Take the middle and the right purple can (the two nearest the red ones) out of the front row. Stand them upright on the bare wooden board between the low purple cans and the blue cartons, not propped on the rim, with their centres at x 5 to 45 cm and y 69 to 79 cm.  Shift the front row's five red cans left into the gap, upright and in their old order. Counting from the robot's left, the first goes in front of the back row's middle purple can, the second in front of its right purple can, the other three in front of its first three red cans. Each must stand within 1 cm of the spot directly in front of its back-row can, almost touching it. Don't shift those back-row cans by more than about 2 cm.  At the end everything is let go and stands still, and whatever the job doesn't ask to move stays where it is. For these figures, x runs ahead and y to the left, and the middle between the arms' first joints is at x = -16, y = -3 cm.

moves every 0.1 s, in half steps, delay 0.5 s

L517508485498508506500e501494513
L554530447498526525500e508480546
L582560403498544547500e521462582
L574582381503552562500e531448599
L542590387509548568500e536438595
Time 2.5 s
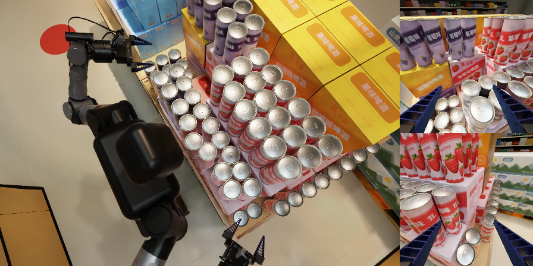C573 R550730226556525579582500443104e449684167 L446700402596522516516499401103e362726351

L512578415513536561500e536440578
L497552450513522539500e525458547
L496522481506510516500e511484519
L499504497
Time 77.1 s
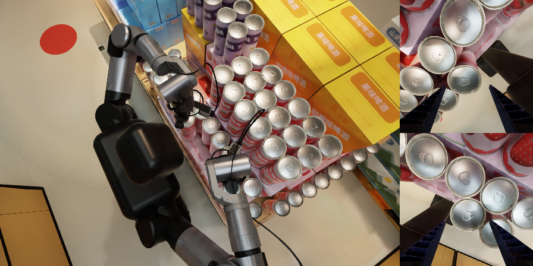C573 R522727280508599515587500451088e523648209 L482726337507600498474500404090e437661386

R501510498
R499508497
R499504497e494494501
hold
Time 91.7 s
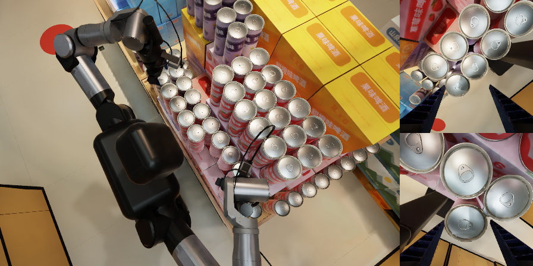C573 R532734261505599509589500454090e520655195 L457715381519598495474500403090e385665382

R501510503e495490504
R501508503e495488504
R501504503
R501506503
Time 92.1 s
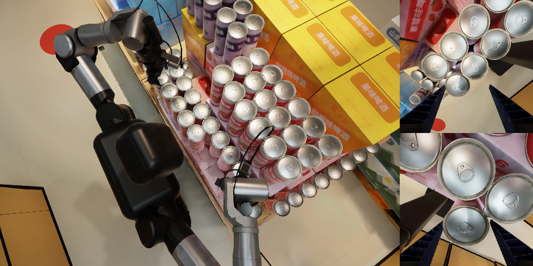C573 R532735261504599509589500454090e521655195 L457715381519598495474500403090e385665382

R502506504
R501504503
R502502501500500500476
R502500501501500498476
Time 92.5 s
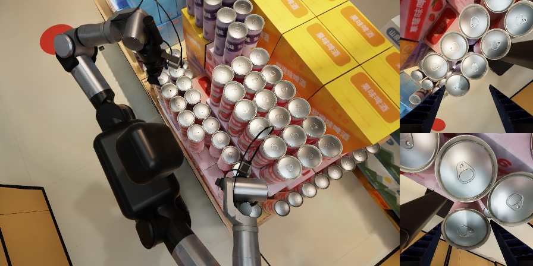C573 R531737261504600509589500454090e520654196 L457715381519598495474500403090e385665382

R501500503501500498485
R502500501501500498490
R503500502500500500489
R503500502500500500489
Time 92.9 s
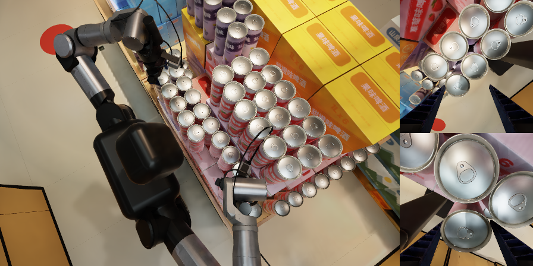C573 R532738261504600509589500454081e521654196 L457715381519598495474500403090e385665382

R503492502
R502482501
R502484501
R503488507
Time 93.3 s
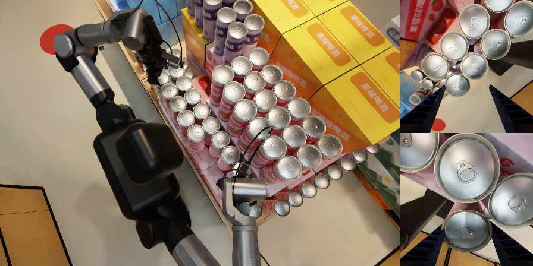C573 R531738261505599509589500454078e520654196 L457715381519598495474500403090e385665382

R501492506
R501492506
R502494504
R502494504
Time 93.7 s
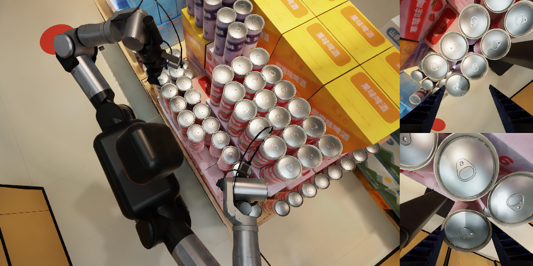C573 R531737261504600508589500454078e520654196 L457715381519598495474500403090e385665382

R502496504
R501496503
hold
hold
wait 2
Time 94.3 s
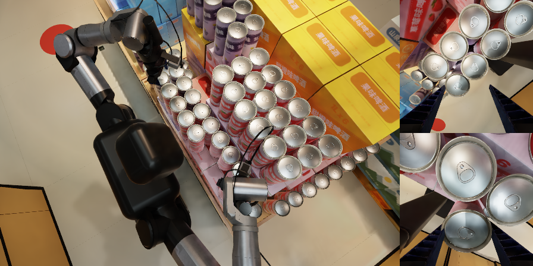C573 R532736261505599509589500454078e520654196 L457715381519598495474500403090e385665382

R490500505
R481500511500498500490
R473500516500494500490
R473500516
R475500517500494500490
R476500518500492500490
R480500520500490500490
